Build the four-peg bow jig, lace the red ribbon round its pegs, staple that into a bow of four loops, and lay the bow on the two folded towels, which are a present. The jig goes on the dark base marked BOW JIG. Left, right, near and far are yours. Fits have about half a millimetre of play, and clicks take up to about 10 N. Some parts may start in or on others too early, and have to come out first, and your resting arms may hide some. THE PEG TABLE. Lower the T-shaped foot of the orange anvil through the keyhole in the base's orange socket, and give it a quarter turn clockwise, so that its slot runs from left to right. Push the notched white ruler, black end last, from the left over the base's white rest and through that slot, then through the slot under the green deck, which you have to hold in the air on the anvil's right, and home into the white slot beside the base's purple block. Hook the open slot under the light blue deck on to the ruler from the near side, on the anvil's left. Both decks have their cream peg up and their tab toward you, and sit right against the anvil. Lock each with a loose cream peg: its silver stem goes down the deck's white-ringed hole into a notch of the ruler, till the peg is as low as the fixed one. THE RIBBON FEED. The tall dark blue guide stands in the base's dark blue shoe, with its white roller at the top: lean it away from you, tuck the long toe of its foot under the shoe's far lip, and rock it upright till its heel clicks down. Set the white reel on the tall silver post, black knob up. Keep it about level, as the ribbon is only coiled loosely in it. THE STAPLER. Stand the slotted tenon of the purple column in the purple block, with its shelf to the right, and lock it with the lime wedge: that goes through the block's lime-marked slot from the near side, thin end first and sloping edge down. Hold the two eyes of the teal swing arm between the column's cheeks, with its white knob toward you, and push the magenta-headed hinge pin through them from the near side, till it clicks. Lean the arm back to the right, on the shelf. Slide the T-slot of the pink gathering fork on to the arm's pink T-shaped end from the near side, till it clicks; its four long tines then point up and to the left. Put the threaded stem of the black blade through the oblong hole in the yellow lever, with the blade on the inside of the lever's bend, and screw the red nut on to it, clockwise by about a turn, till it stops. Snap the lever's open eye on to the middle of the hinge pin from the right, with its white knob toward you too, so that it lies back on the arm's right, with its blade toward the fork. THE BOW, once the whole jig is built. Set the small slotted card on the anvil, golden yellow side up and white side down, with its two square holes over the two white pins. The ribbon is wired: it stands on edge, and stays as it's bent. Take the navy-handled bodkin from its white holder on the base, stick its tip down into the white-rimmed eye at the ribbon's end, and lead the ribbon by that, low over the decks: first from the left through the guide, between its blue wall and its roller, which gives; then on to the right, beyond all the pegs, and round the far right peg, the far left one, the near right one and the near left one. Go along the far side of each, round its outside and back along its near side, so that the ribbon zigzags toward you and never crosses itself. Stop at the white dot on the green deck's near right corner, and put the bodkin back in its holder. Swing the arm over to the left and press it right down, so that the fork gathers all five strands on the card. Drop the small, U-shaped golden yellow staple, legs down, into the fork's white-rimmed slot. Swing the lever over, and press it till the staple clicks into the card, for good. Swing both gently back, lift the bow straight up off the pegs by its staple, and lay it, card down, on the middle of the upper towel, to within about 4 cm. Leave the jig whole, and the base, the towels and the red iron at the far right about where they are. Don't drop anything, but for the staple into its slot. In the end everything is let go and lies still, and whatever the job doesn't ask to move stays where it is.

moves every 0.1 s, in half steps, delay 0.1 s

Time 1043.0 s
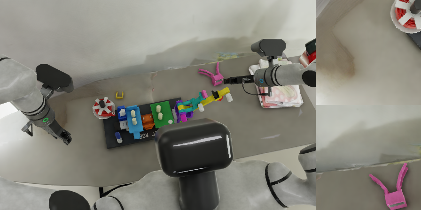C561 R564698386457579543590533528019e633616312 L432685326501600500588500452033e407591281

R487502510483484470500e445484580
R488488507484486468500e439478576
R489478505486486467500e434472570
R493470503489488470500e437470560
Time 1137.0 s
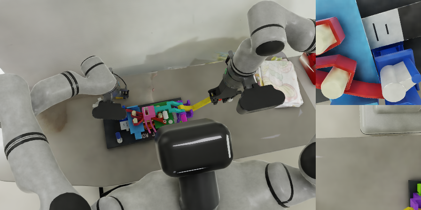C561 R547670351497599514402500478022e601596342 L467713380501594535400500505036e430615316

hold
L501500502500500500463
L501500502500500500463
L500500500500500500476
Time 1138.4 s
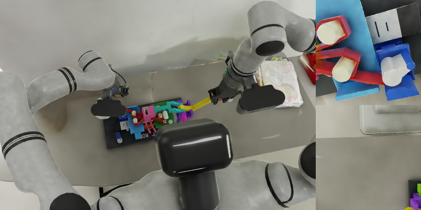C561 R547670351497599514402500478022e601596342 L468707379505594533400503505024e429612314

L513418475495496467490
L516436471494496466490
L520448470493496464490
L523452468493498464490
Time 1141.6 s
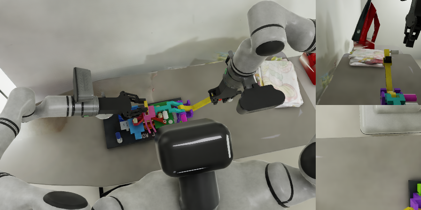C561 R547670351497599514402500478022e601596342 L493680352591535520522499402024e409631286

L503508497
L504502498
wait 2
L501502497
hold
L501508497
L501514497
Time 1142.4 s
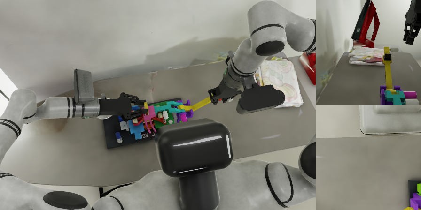C561 R547670351497599514402500478022e601596342 L494682352592535520521499402024e410632286

L499514498
L499512498
L500512500
L502510499
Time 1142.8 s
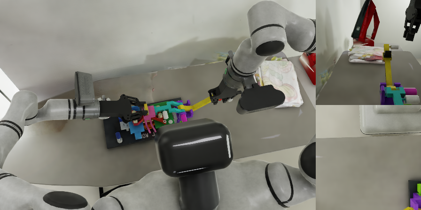C561 R547670351497599514402500478022e601596342 L493684352592535520521499402024e410634287

L502510499
L499512498
L499510498
hold
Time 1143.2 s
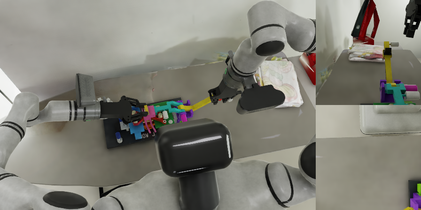C561 R547670351497599514402500478022e601596342 L493686352592535520521499402024e411635287

hold
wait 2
L500500500499500498514
L500500500499500498508
L500500500500500500506
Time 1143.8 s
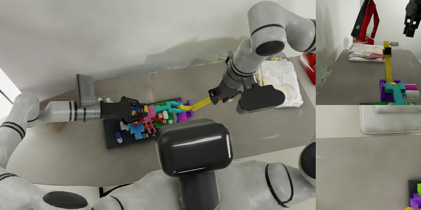C561 R547670351497599514402500478022e601596342 L493687351592535520521499402029e411636287

hold
hold
hold
L486480497
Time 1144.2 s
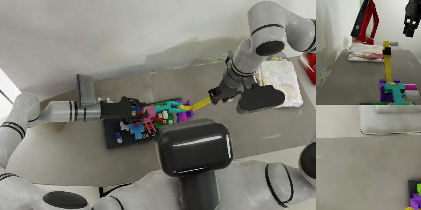C561 R547670351497599514402500478022e601596342 L494687351592535519521499402032e411636287

L473460494
L457458490499500507500
L445468484497500514500
L435486480495500524500
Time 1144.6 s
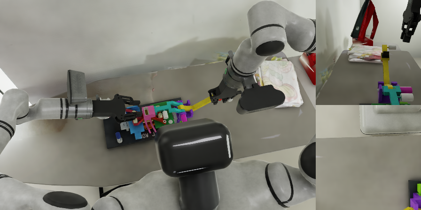C561 R547670351497599514402500478022e601596342 L488680350591537519521499402032e408629284

L428502475494500531500
L446504482496500526500
L447504484497500528500
L438506477494500531500
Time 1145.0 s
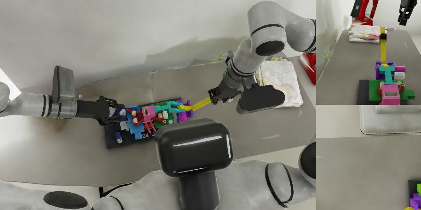C561 R547670351497599514402500478022e601596342 L477680346584552518522498402032e404619281

L445504484496500526500
L446504482496500526500
L439506476494502531500
L447504484496500526500
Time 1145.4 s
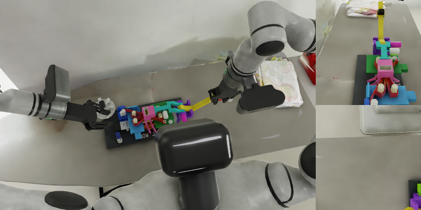C561 R547670351497599514402500478022e601596342 L465682341570569515522498402032e403607278

L447502484496500526500
L437506475494500531500
L447502484498502525500
L448502481495502524500
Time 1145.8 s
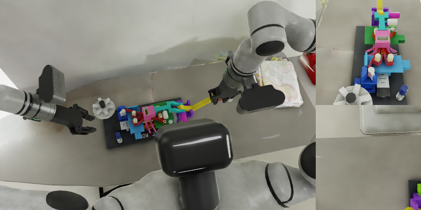C561 R547670351497599514402500478022e601596342 L453683337556582512522499402032e404598276

L439504476493500529500
L449502483496502526500
L447502484496502526500
L438504477494500531500
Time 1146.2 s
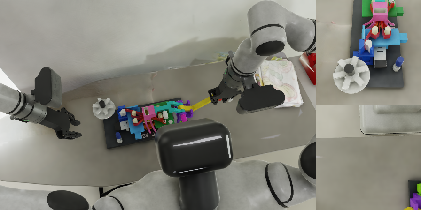C561 R547670351497599514402500478022e601596342 L442684333540591508522499402032e405592275

L450502480495500524500
L452500484497502523500
L448504481496502526500
L449502483495502524500
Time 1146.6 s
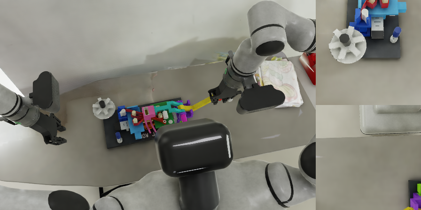C561 R547670351497599514402500478022e601596342 L431685328523597504522499402032e407588274

L472500490497500514500
L479500492498500512500
L476500491498500512500
L475500493498500512500
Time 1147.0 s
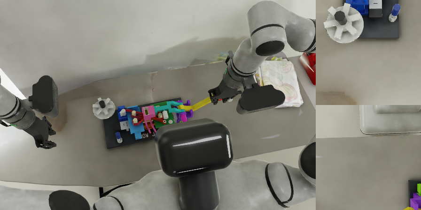C561 R547670351497599514402500478022e601596342 L425685326512599502522500402032e407586274

L480500494498502510500
L484500494497502508500
L487500495499500507500
L489502494499500507500
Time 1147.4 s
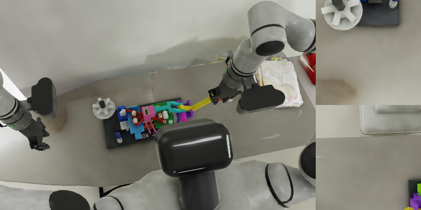C561 R547670351497599514402500478022e601596342 L420685324505600501522500402032e408585274

L487502495499500507500
L488500497499500507500
L492500497
hold
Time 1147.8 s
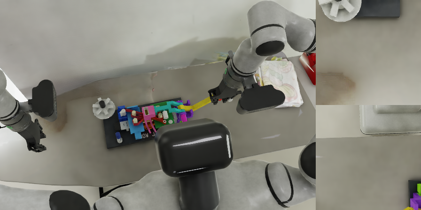C561 R547670351497599514402500478022e601596342 L418686323501600500522500402032e408584275

hold
hold
R509502507497500499506
R520506515493500499506
R525508517492500497505
